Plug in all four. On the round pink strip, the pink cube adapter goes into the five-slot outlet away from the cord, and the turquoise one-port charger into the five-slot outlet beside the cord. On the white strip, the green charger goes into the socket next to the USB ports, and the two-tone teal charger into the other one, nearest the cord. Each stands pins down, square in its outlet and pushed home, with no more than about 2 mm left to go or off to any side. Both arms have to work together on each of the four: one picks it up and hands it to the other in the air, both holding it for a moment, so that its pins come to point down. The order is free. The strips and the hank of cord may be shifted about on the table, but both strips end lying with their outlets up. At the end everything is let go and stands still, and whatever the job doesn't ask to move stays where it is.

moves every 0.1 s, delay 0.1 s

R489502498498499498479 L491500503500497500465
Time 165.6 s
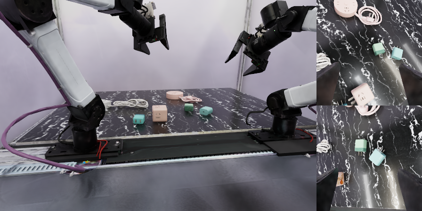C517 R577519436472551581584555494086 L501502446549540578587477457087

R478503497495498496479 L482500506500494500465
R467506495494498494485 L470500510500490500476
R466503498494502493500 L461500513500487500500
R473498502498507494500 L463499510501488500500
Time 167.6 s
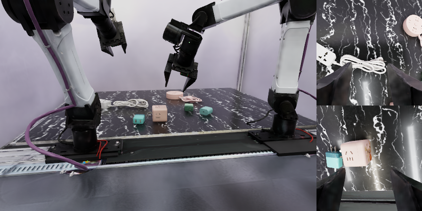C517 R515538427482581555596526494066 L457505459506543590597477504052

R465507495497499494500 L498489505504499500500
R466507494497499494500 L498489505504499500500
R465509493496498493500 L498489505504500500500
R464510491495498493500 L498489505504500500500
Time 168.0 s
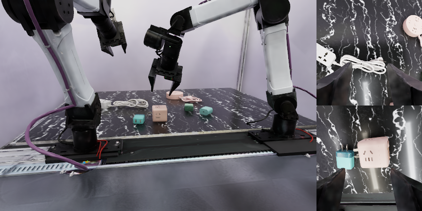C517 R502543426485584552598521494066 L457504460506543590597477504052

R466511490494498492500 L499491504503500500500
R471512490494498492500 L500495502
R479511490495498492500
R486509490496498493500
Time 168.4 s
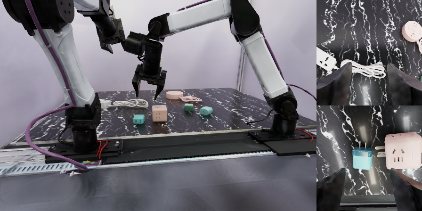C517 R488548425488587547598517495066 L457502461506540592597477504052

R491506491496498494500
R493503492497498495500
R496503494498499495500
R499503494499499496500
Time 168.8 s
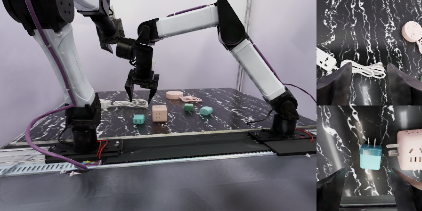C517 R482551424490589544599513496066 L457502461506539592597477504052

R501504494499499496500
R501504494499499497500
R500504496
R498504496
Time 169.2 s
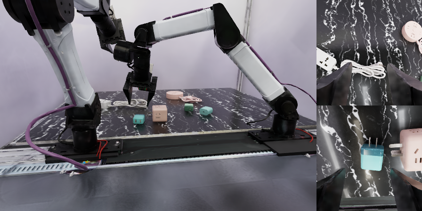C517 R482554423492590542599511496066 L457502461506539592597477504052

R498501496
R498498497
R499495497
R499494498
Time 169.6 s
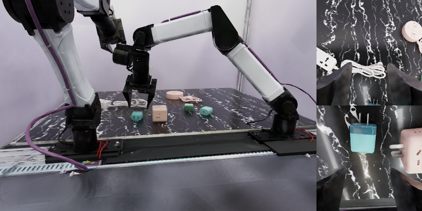C517 R481556423493591542599509496066 L457502461506539592597477504052

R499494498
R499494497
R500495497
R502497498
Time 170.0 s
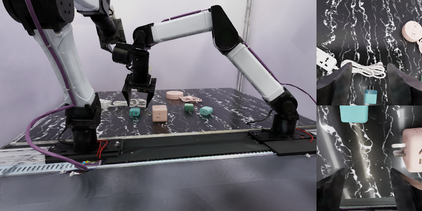C517 R480555422492590542599511496066 L457502461506539592597477504052

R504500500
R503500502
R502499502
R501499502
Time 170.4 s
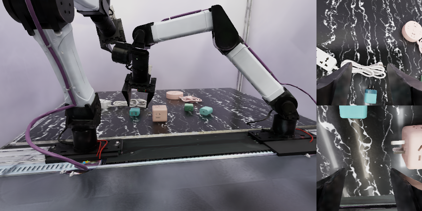C517 R481555421493591542599510497066 L457502461506539592597477504052

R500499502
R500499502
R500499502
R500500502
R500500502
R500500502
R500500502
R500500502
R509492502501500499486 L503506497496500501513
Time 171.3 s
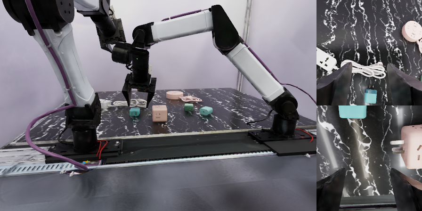C517 R481555421493591542600509497066 L457502461506540592597477504052

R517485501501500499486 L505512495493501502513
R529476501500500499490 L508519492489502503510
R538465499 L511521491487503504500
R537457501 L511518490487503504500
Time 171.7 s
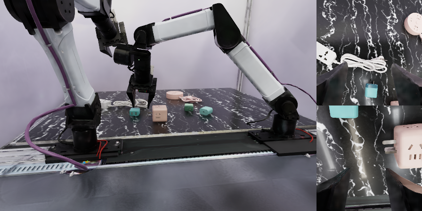C517 R485555421496591542600506497052 L458506460507547588598478504065

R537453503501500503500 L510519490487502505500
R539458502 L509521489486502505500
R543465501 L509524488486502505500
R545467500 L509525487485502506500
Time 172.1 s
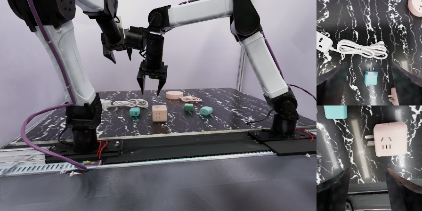C517 R494542421493590543599510495052 L462513457509559580598482502065

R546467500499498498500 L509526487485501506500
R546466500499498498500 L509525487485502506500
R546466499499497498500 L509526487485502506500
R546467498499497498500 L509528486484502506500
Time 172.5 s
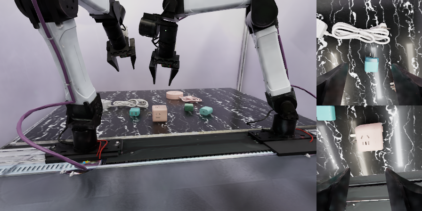C517 R505532422493590544599511495052 L466522453509571569599486501065

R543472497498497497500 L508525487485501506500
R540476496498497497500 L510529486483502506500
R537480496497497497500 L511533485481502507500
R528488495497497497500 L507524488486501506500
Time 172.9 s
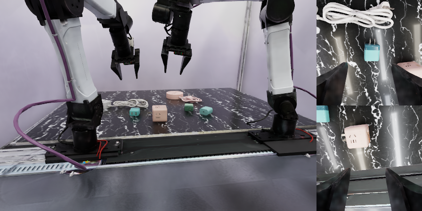C517 R515522423492589545599512495052 L470532449508583556600492498065

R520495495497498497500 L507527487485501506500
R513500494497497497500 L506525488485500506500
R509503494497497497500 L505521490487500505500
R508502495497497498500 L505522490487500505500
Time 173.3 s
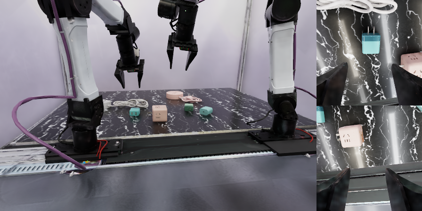C517 R519519423493589545599510495052 L473541446506591541600496494065

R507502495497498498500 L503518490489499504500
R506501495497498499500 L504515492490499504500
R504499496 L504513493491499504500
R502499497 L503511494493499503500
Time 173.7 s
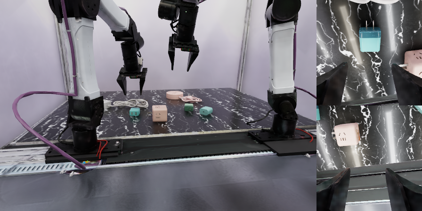C517 R521520422494590543600508497052 L474548445503595531600499493065

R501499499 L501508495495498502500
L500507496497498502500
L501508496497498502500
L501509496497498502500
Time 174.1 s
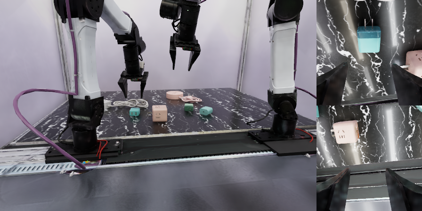C517 R522519422494591542600508497052 L474551444502596527600500492065

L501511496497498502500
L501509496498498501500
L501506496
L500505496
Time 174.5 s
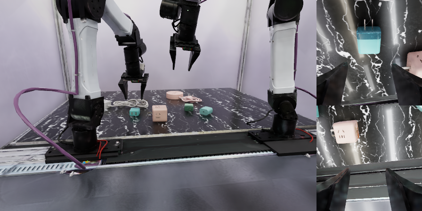C517 R522519422494591542600508497052 L475553444502597525600500492065

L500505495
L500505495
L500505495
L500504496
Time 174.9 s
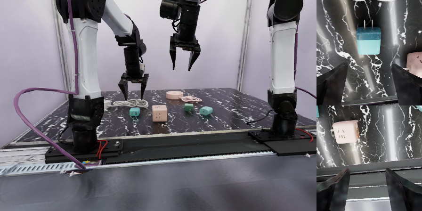C517 R522519422494591542600508497052 L475553444502597525600500492065

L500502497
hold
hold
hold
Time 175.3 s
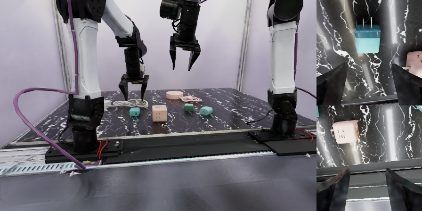C517 R522519422494591542600508497052 L475554443501597524600500494065

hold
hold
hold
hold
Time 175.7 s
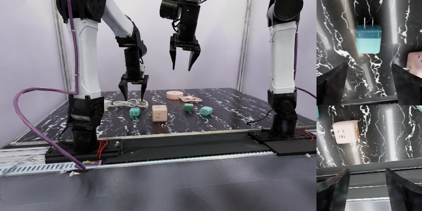C517 R522519422494591542600508497052 L475554443501597524600501494065

R498502512502498500518 L501508503
R498505524504497501518 L501516505
R498508538507494501513 L502524506
R497509545508492501500 L502528507
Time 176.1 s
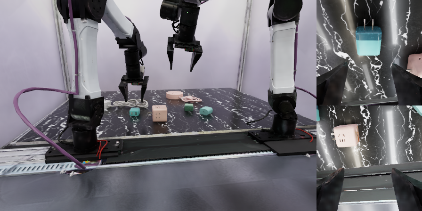C517 R522521426494590543600508497069 L475556443501597524600501494065

R495505545509490502500 L502527508
R492502546510489502500 L502521509
R491503547510488502500 L502516509
R490505548510488502500 L502513509
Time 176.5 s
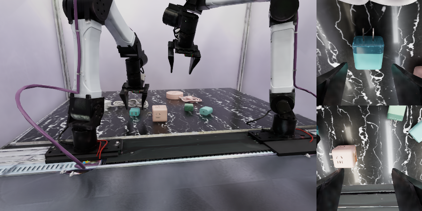C517 R523524439491587548600508503069 L475564443500597523600501494065

R490505536508490501500 L501510507
R489508535507489501500 L500510505
R487511537507489501500 L500510504
R488513544507488501500 L499511504
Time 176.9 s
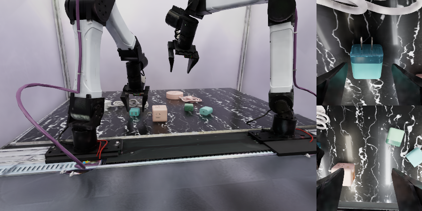C517 R523525451487583554599509511069 L475567445501597524600501494065

R490511537506491501500 L499509503
R488510537506490502500 L499506502
R486510537507489502500 L499503503
R486511544507488502500 L499502502
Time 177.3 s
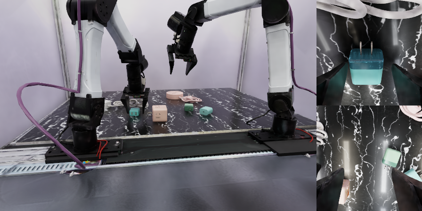C517 R523528462484580557598508517069 L475569445501597524600501494065

R489511537506491502500 L499502502
R488511537506490502500 L499502501
R486508538507489503500 L499501501
R485508545508488503500
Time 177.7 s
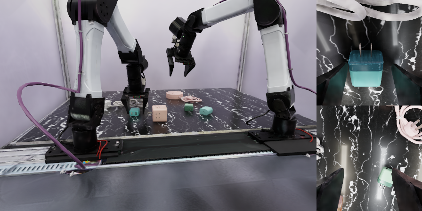C517 R523532473480578560597507523069 L476570445501597524600501494065

R487507538507491502500
R486504539508490503500
R482498542510489505500
R481496550512488506500
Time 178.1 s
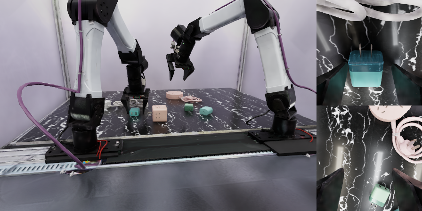C517 R524539483478577560596504529069 L476570445501597524600501494065

R484495543510491505500
R484497543510490505500
R482496543511489505500
R481497550512488506500
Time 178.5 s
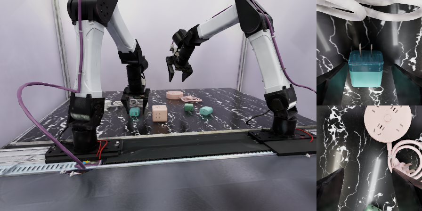C517 R524542494474573563594504535069 L476570445501597524600501494065

R485496543510491505500
R485497543510490505500
R484497543511489505500
R482498549513488505500
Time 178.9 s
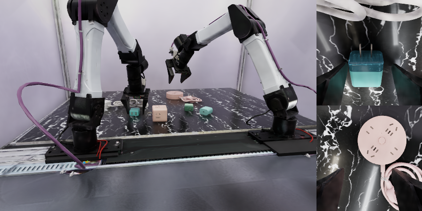C517 R524546506470570565592502540069 L476570445501597524600501493065

R485497540511490504500
R486500538511490504500
R485498534511490504500
R483496535511490505500
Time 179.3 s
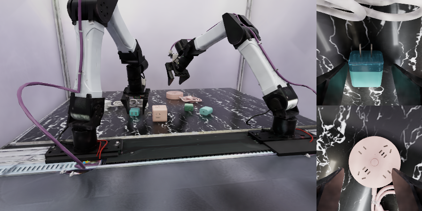C517 R523550516465566566589500546069 L476570445501597524600501493065

R485496533511491505500
R486495528509492505500
R487494522509493505500
R486493519508493505500
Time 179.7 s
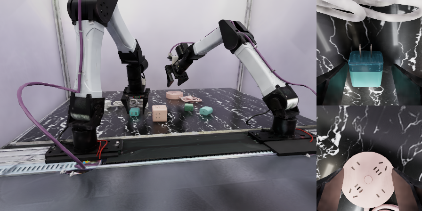C517 R523554523462563567587499550069 L476570446501597524600501493065

R486494516508494504500
R487495515507495504500
R488497514506495504500
R488496515506495504500
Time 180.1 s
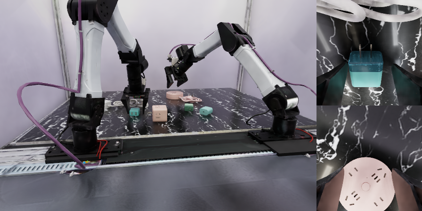C517 R522556525460562568585498552069 L476570446501597524600501493065

R489493515507496504500
R489491513507496504500
R489489511506496504500
R489488510506496504500
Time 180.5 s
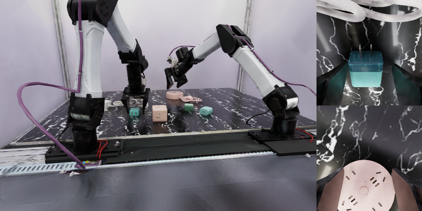C517 R522558526459561568585498553069 L476570446501597524600501493065

R489489509505497504500
R489489509505497504500
R491490508504497504500
R493493505503498503500
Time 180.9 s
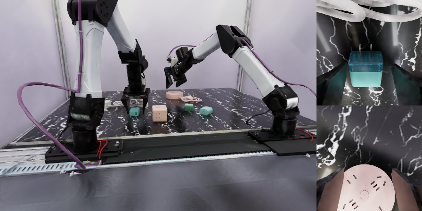C517 R521557528457558569584498554069 L476570446501597524600501493065

R496496502
hold
hold
hold
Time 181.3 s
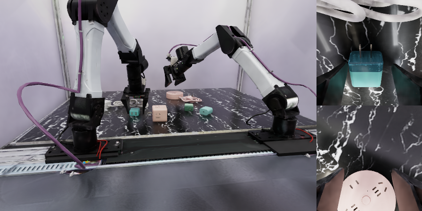C517 R519555529454556569583499556069 L476570446501597524600501493065

hold
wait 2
R494508507 L500500499499501500460
R488514514 L500500500499501500460
R484526518 L499500500500501500460
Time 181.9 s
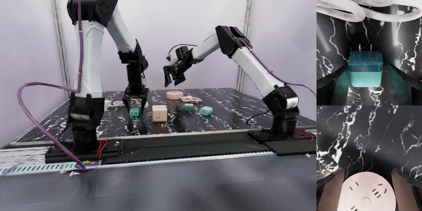C517 R518555531454554570583499556069 L476570446501597524600501493047

R484538514497499498500 L499501499500500501460
R491538504496500497500 L499501499500500501460
R497533497495500497500 L499501499500500501460
R499520493496500497500
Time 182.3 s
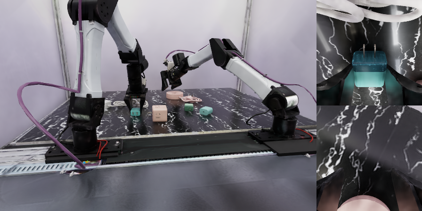C517 R515564537454554571583499555069 L476570446501597524600501493041

R498509494
R502508490
R506508487
R513508480 L499490500
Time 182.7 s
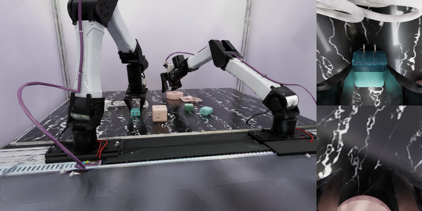C517 R515567537454555570583499555069 L476570446501597524600501493041

R518499476 L500479500
R522500470498499497500 L512470502500497500490
R524500471498499497500 L525464506501494499490
R522500477 L529466505502493499490
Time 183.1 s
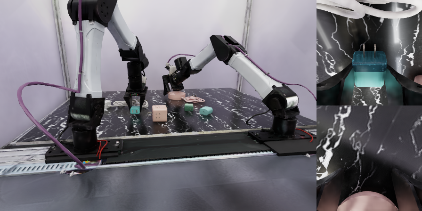C517 R518568531453554570583499556069 L476566446500597523600502493041

R524500478 L537476502501492499490
R524501478497501498500 L538486500499490500490
R525501476497501498500 L540492501498488500490
R526502475497501498500 L543497503498488500490
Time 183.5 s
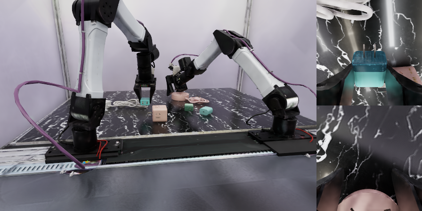C517 R523568526453553570583499556070 L488558449500597525600501496041

R526503475497500498500 L543500504499487500490
R525503474496500497500 L542501504500487500490
R526504473496500497500 L541508505500487500490
R527504471496500497500 L540513505500486500490
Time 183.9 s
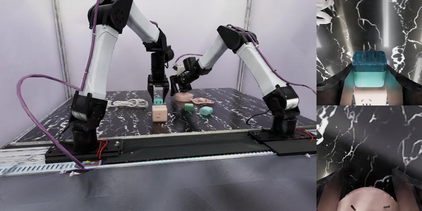C517 R528567521453553570583499556070 L502559450499597524600501504041

R525505473496500497500 L533513505500488500490
R527505472496500497500 L523517503500489500490
R528506470496500498500 L515519502501491500490
R528506469496500497500 L509518503502493500490
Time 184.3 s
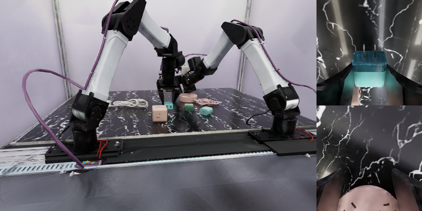C517 R534567516453553570583499556070 L511565451496597522599501511041

R527507470496501497500 L507517505503494500490
R518498479496500497500 L506512504503496499490
R511489485496500497500 L504508502502497499490
R508478487492500495500 L503505500502498500490
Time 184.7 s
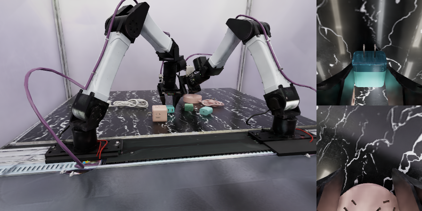C517 R539566512453553571583498556070 L513568452495597523599501515041

R508469488490500493500 L503504500
R507465490490500493500 L503504500
R508464489491501493500 L502504499
R510473484490501493500 L502504499
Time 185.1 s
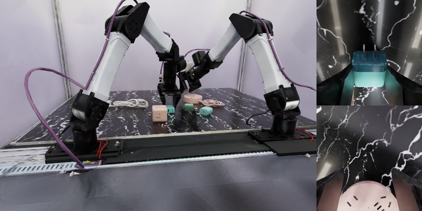C517 R539560512455559567582499557070 L513569452495597524599501515041

R511481481489501492500 L501503499
R511484481490501493500
R510483483492501494500
R509482485493501494500
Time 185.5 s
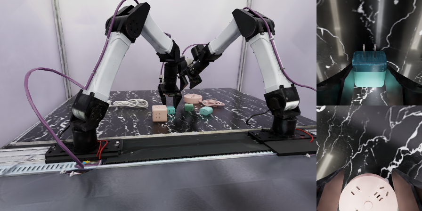C517 R540556510457566561582500557070 L513569452495597524599501516041

R509480486494501494500
R509478488495501494500
R508481487496501495500
R508485487496501495500
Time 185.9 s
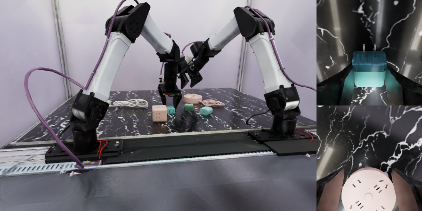C517 R541553509459571558582501557070 L513569452495597524599501517041

R507488488497501496500
R506487490499501497500
R505487492
R505487492
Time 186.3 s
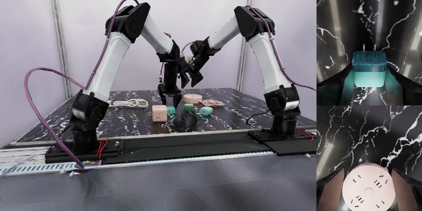C517 R541553507461573556582501557070 L513570452495597524599501517041

R505487492
R504488493
R504491495
R503499496
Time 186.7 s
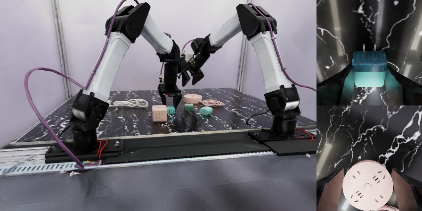C517 R543549507462573557583499556070 L513570452495597524599501517041

R502506497
R501509497
R501509498
R500508498
